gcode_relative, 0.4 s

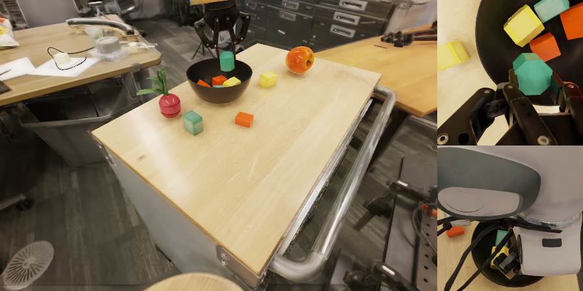R 703 -58 87, -11 -6 -99, 73 67 -12, 37. Camera 359 392 313, 46 -54 -70, -78 -63 -2

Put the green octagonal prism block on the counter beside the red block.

G91 G1 X-63.4 Y11.9 Z12.0 A2.6 B0.3 C7.3 S0.3
